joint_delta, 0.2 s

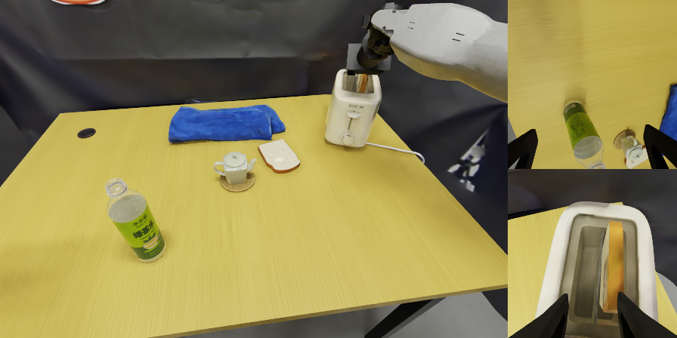R joints -99 -45 96 78 -131 -30 -59, 835 -299 215, 69 -23 -69, -27 -96 5, 39. L joints 7 163 -23 -125 -117 9 -37, 419 419 278, 33 0 -94, 94 -1 33, 86. Torso joints -547. Base. Head -5 44. Camera 162 55 508, 72 -6 -69, -8 -100 -1

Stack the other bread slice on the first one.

R457512554453449521500501 L500500500500500500500501
